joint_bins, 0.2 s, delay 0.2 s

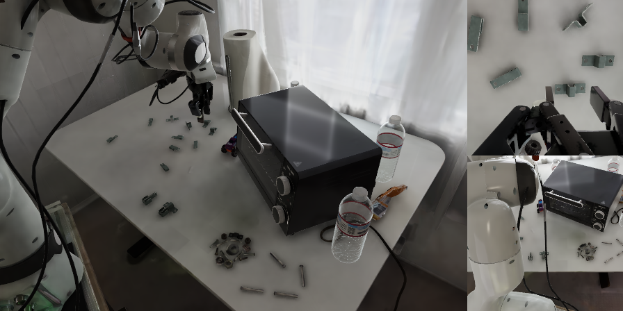R joints 12 37 21 -106 -16 143 94, 546 354 75, 0 8 -100, 79 62 5, 46. Camera 190 -541 647, 35 70 -62, 86 -51 -9

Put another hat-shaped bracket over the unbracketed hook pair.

130 131 127 131 127 128 130 134
